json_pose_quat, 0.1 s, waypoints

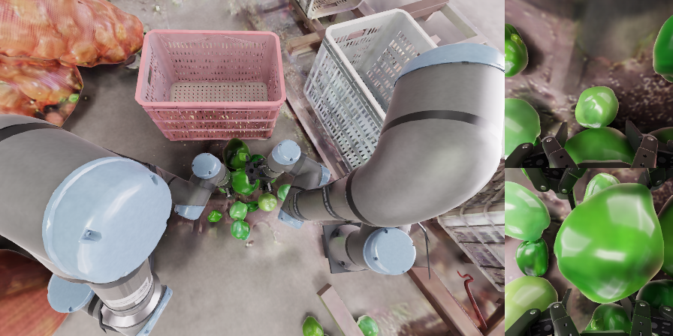R 287 -96 42, -3 19 -98, 99 15 0, 67. L 283 29 38, 4 -19 -98, 97 23 0, 81. Camera 70 4 905, 31 -8 -95, -8 -99 6
{"right": {"position": [0.287, -0.096, 0.042], "rotation": [0.073, -0.649, -0.755, -0.062], "gripper": 0.067}, "left": {"position": [0.283, 0.029, 0.038], "rotation": [0.078, 0.619, 0.779, -0.063], "gripper": 0.081}}

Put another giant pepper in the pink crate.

{"right": {"position": [0.290, -0.103, 0.051], "rotation": [0.078, -0.647, -0.756, -0.067]}, "left": {"position": [0.285, 0.030, 0.044], "rotation": [0.082, 0.620, 0.777, -0.067]}}
